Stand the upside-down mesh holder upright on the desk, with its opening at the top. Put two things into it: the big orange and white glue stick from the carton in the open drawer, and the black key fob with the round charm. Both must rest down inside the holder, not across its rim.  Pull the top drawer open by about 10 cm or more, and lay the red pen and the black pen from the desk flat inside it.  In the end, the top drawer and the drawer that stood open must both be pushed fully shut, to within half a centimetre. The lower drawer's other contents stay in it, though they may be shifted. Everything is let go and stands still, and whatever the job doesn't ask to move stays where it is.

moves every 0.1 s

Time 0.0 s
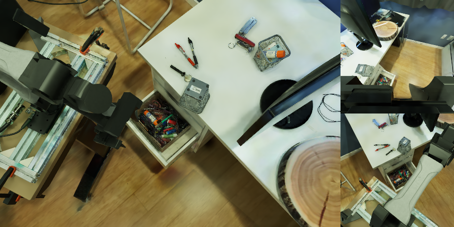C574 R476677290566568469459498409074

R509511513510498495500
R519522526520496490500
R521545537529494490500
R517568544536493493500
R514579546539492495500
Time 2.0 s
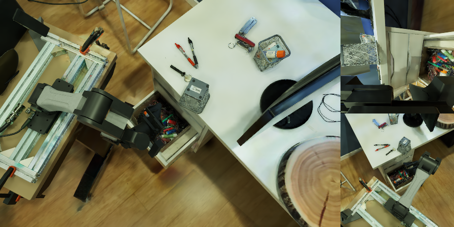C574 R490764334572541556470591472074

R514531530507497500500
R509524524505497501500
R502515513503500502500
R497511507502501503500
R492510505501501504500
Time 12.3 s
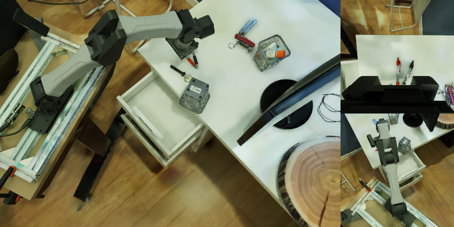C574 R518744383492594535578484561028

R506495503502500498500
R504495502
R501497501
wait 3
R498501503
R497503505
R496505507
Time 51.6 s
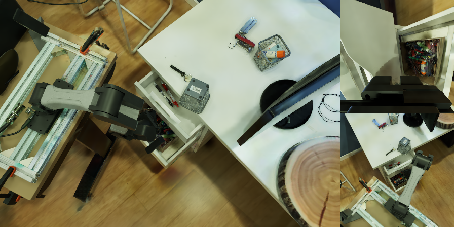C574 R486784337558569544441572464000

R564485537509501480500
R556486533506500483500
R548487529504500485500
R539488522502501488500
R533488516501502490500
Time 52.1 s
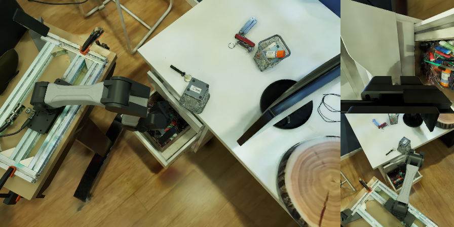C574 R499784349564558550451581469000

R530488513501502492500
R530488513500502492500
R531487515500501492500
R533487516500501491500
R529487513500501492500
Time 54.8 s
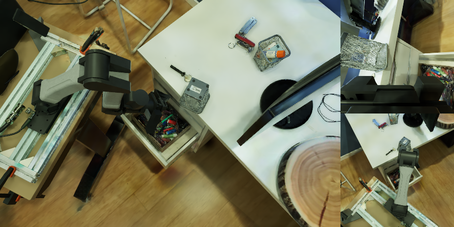C574 R500759342587549508464573442044

R495442474463519487528
R495441475464520487515
R496442478468522487517
R496443479471524488505
R502453480476524490505
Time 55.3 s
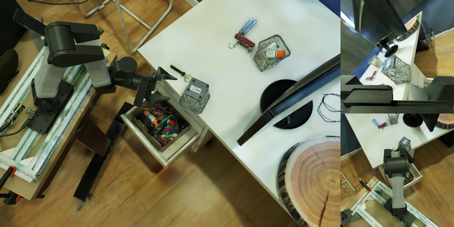C574 R504732344595523478468560426075

R508461481481524493500
R514475482486520496500
R515485485489515498500
R505499485490510503500
R496511485491506507500
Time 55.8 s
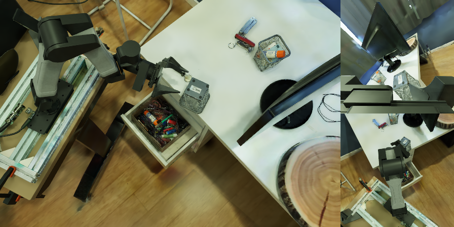C574 R513718344591506460465560428075

R490518487491504510500
R490519489492503510500
R490519490492502510500
R490519491493501510500
R491519492494501509500
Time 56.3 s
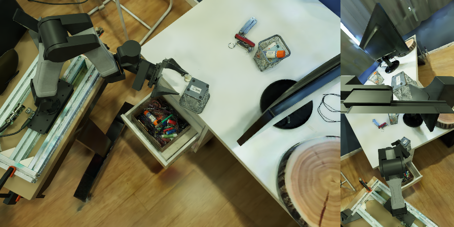C574 R513719342590507457461556427075

R492516493495501508500
R493513494496501506500
R494510495498500504500
R496505497
R499502498
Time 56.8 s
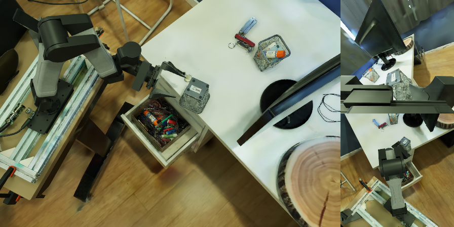C574 R510723341589511457457550425075

hold
R501499501
R501499501
R501499501
R501499501
R501499501
R501499501
R501499501
R501498501
R501498501
R501498501
R501498501
R501498500
R511500498500502500500
R522501495500503501500
R534500492500503500500
R540498490
R535499490500502500500
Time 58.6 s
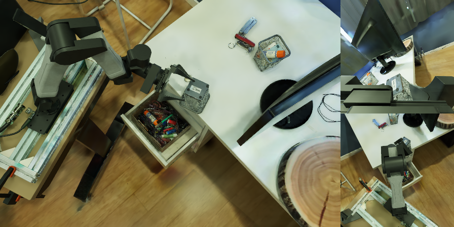C574 R519723337588510453455552427075

R529500491500501501500
R518502497
R511502501
R506502503
R506502504
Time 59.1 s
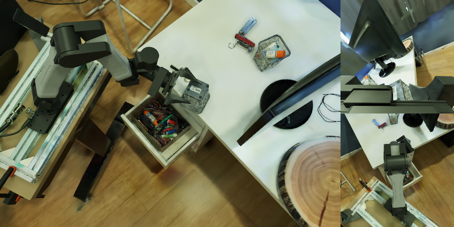C574 R524723335587509452454553428075

R506501503
R505501503
R503501502
hold
hold
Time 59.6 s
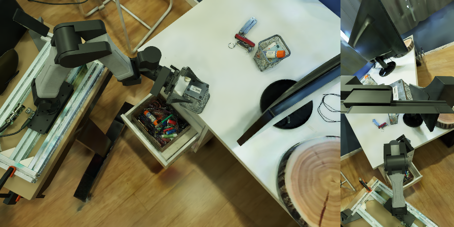C574 R525723336587511452454552428075

hold
hold
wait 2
R503499503
R505499506499500500500
R507500509496500501500
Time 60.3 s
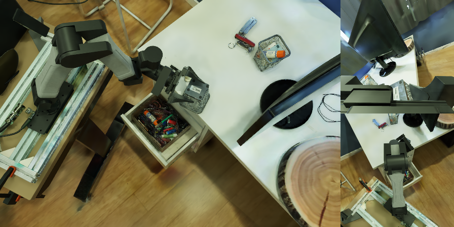C574 R527723336587510452454552428075

R506502508494500503500
R504505510489499506500
R502506511485499509500
R501507510482499510500
R500507509480500511500
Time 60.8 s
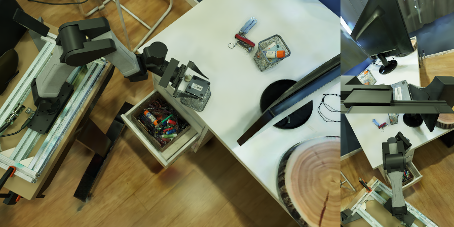C574 R530724341589510455455538419075

R499508507479501512500
R499508506479501512500
R499509505480501511500
R498511504480501511500
R497512503482501510500
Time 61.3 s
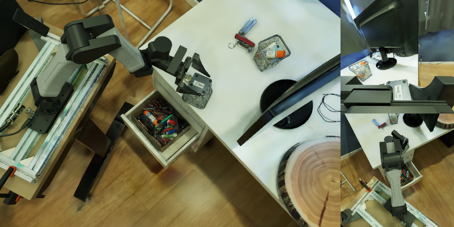C574 R532727344589510456455514412075

R496512504483502510500
R496508502488502507500
R496504501492502504500
R495501499495503502500
R495500499497503501500
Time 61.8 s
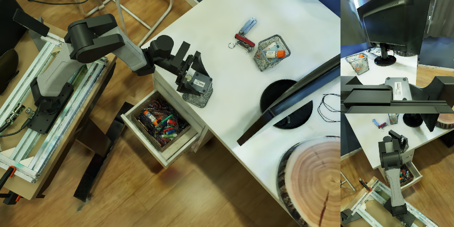C574 R532730345589511456455500411075

R495500499498503501500
R496499499498503500500
R496500500
R497500499
hold
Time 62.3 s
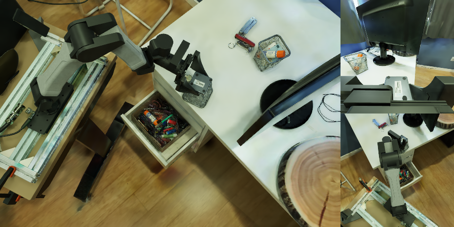C574 R531730345588511454454498411075

hold
hold
hold
hold
R500499500501500499460
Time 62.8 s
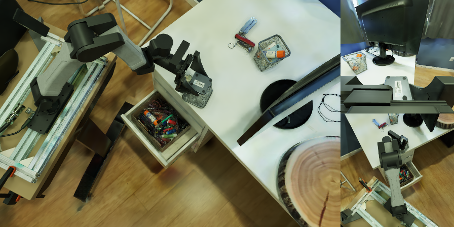C574 R531730345588511453453498412073

R501499500501500499460
R501499500501500499460
R501499500501500499460
R500499500501500499460
R497493497498501504490
R493487495496502508490
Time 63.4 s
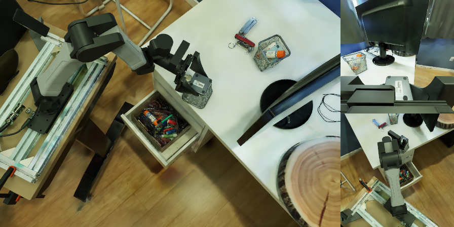C574 R531730345588511453453497412070

R492481496493503514490
R491475499489504519490
R493470509488502521490
R496466519487499521490
R494465526487495521490
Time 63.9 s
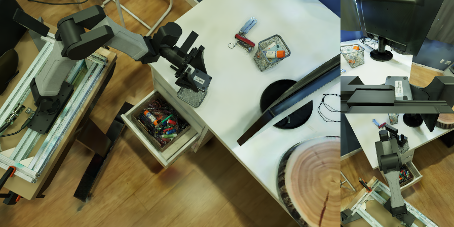C574 R530726346583522449453480414070

R490465527486493522490
R484469526485492525490
R481471524485491526490
R477475523486489528490
R473478522488487529490
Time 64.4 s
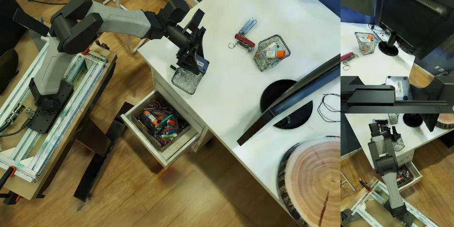C574 R528720360580538453472454415070

R468483522490486531490
R465487523493485532490
R460493524497485534490
R456500525500486536490
R450510527509492537490
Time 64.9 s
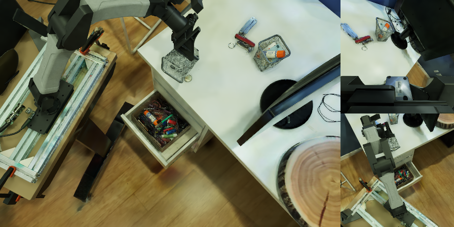C574 R520715369572558461500445417070

R444521530517498539490
R447532529526511536490
R451537528532521534490
R459535523534532529490
R465531518534540527490
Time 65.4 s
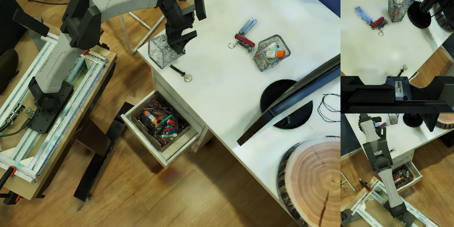C574 R509725382542588479501477403070

R473526511531546525490
R479522509528549524490
R482519508523545522490
R484516508520541520490
R486512506515531517490
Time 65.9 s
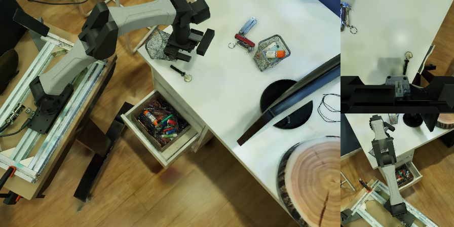C574 R507736383514599490452498412070

R489508504511524514490
R491500504508516510490
R492495504506510507490
R491492504505506506490
R492491503505504505490
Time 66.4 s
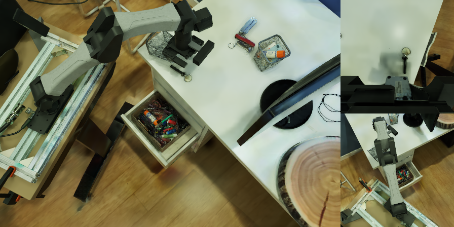C574 R506739383507600493440499420070

R493492503504503505490
R493492502504503504490
R495493501503502503490
R496496500502501503490
R497496499
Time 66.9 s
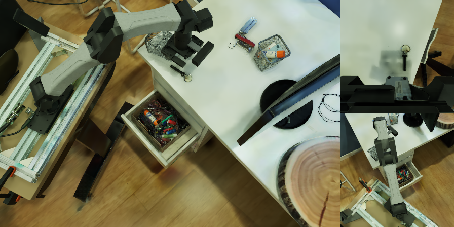C574 R505738384503600497438499421070

R499496499
hold
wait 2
R502499501
hold
hold
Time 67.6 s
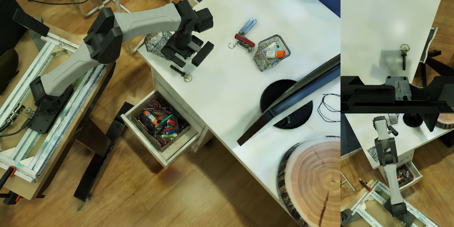C574 R504737384502600497438499422070

hold
hold
hold
R502510501500500498505
R505519502501500497500
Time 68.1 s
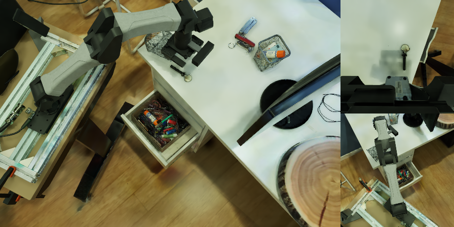C574 R505737384503600497438500422070

R504528502
R502533501
R499533500500499500500
R497533498499499501500
R497529497
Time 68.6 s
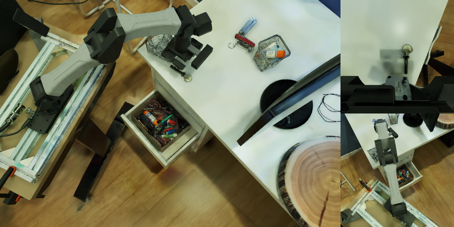C574 R505743384503600499438501422071

R497528497
R497526496498500501514
R497525496
R497525496
R496522496
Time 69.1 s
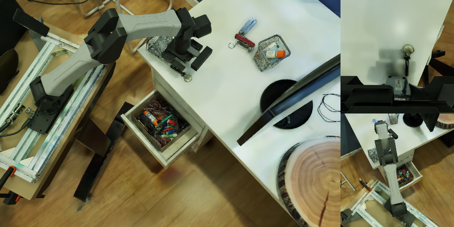C574 R504746384503600499438501422073

R497517496
R498509497
R500489493497500501500
R501471487495500502500
R502451488492501497500
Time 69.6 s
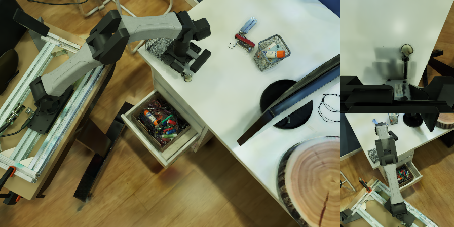C574 R504748383501600497438498422073

R503435490490501492500
R498430494487511488500
R498419500486522484500
R491413517484526475500
R482416529483527470500
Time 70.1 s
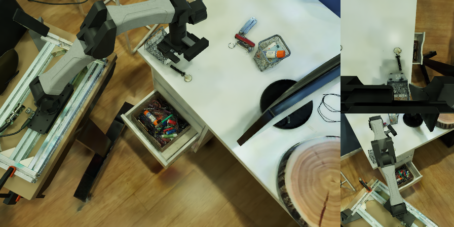C574 R503731384513597479425496434073

R470431541479514466496
R461447544475502465500
R456476537471490467490
R457495528469483468490
R460513511472484470495
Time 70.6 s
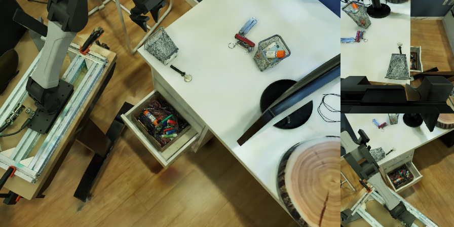C574 R481727403549574454434496425056

R468520506480485469490
R481520495489490471490
R492516489496494472490
R504504487502498477496
R509495488504500481490
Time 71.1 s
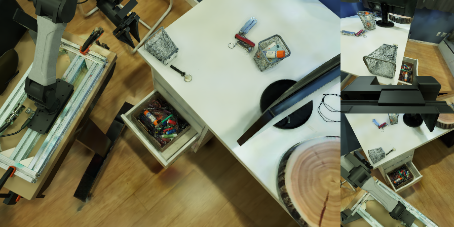C574 R469744395568550446444488418032

R512485500507500486505
R512479509508500489500
R512476513508500491500
R510475512508500492500
R508476511507500493500
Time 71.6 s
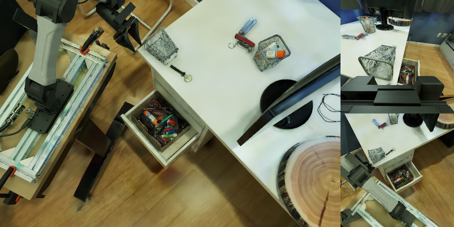C574 R470746393572545447444493418037

R507476511506500494500
R506478509505500495500
R504486505503500497500
R502493503
R500498501
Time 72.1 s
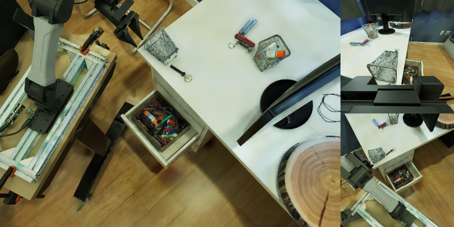C574 R472741395574544449443501418037

hold
hold
R506508502500498501500
R512517504501496501500
R516520501500496501500
R519521493499497501500
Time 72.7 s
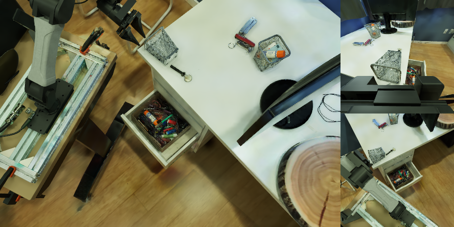C574 R475742397576545452445503416037

R516521482497499502500
R512520476495500503500
R506516482496500502500
R502511489497499502500
R499509494497498501500
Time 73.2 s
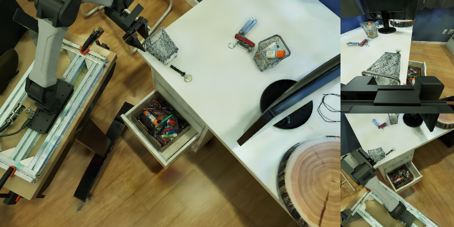C574 R479745392574545450444502417037

R497509494497498502500
R497509494497498502500
R496509493497499502500
R497507494
R499505497
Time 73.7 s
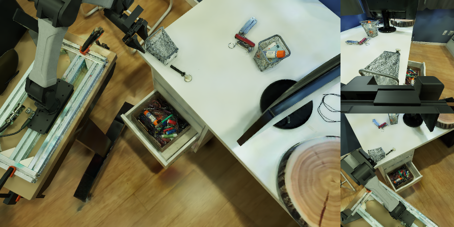C574 R479746391575545451445500416037

R500504498
R499504498
R499503498
R499503498
R499503498
R499503498
R499503498
R499503498
R499503498
R499503498
R499502498
R499502498
R499502499
R500501499
hold
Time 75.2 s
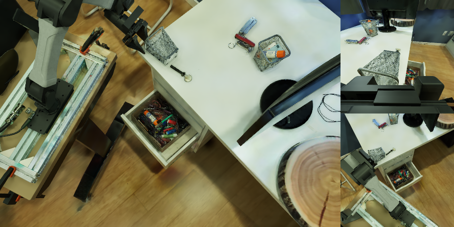C574 R479747391575545451445499416037

hold
hold
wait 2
R500499501500500500463
R500499501501500500463
R500499501501500499477
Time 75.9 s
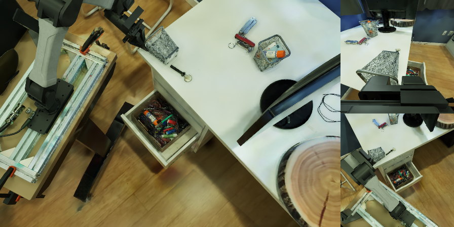C574 R479747391575544450445500417004

hold
hold
hold
R494490498498499505497
R488480495496498510497
R481473500502497522497
